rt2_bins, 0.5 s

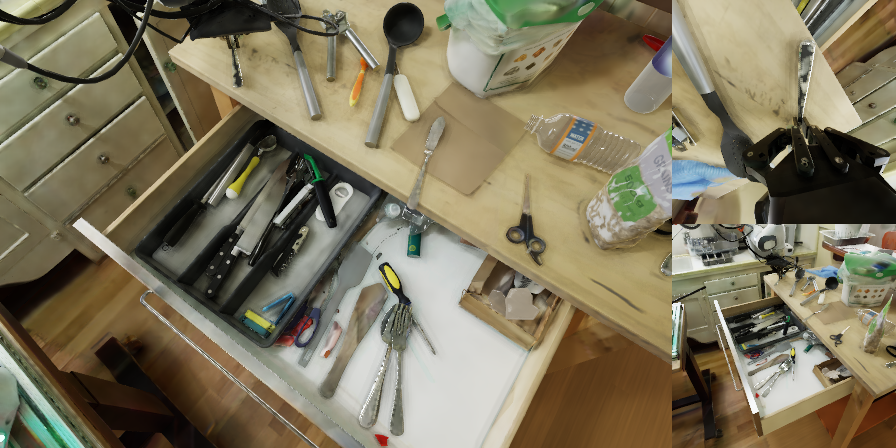R 746 187 241, 15 22 -96, -78 62 2, 8. Camera 333 -448 850, 34 30 -89, 65 -76 0

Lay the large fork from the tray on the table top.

0 128 128 126 128 128 128 254
